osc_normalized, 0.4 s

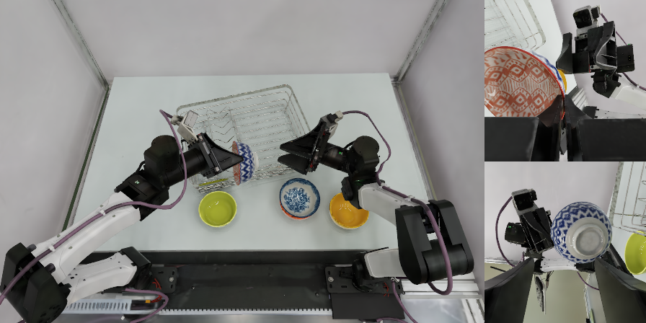R 270 -90 244, 38 92 6, 12 1 -99, 69. L 240 32 268, 58 -78 -21, -30 -44 85, 3. Camera -176 -5 945, 51 3 -86, 1 -100 -3

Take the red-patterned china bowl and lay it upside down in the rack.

[0.002, -0.001, 0.000, 0.005, 0.003, -0.012, -0.60, 0.000, -0.003, -0.006, 0.007, 0.003, 0.004, 1.00]
